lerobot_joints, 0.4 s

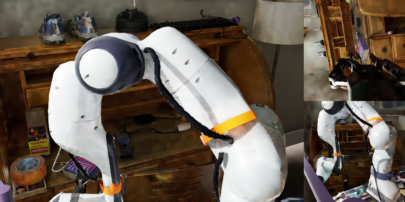R joints 35 47 12 -129 -107 88 91, 492 187 53, 86 -49 -10, -2 16 -99, 66. Camera -272 450 715, 73 -53 -43, -58 -81 0
{"j1.pos": 35.5, "j2.pos": 47.1, "j3.pos": 12.2, "j4.pos": -128.9, "j5.pos": -106.8, "j6.pos": 88.5, "j7.pos": 90.6, "grip.pos": 78}

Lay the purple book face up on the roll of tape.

{"j1.pos": 37.4, "j2.pos": 51.7, "j3.pos": 10.6, "j4.pos": -127.6, "j5.pos": -108.9, "j6.pos": 86.5, "j7.pos": 87.5, "grip.pos": 78}
